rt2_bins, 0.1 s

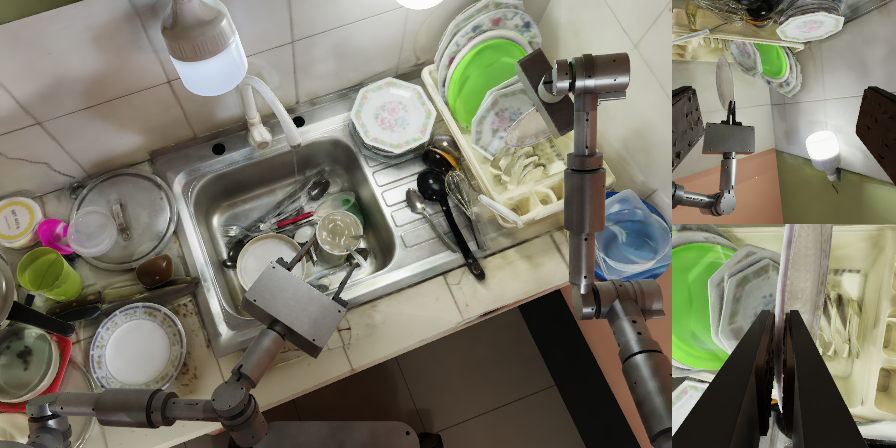R 712 -388 278, 41 -26 -87, -84 -49 -25, 3. L 393 26 279, 81 -48 -32, 54 84 11, 77. Camera 68 33 1258, 37 -2 -93, 0 -100 2

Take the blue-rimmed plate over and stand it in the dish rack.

0 127 125 119 128 128 129 255 128 128 128 128 128 128 0
